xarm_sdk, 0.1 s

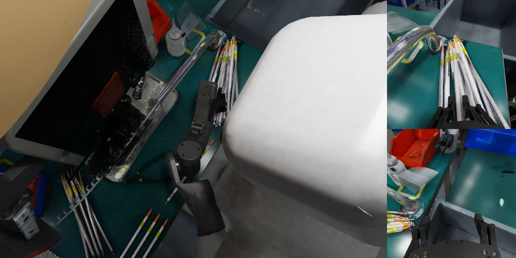R 267 -433 159, 77 31 -56, 39 -92 3, 72. L 215 -146 22, 19 -86 -47, -95 -29 14, 14. Camera 126 115 871, 10 -15 -98, -84 -54 0
right.set_servo_cartesian([266.7, -433.0, 159.0, 177.4, -56.0, 25.2])
right.set_gripper_position(850)
left.set_servo_cartesian([214.6, -146.4, 22.1, 163.2, -60.5, -58.4])
left.set_gripper_position(169)

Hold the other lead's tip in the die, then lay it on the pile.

left.set_servo_cartesian([214.5, -146.3, 23.9, 163.2, -60.5, -58.4])
left.set_gripper_position(183)
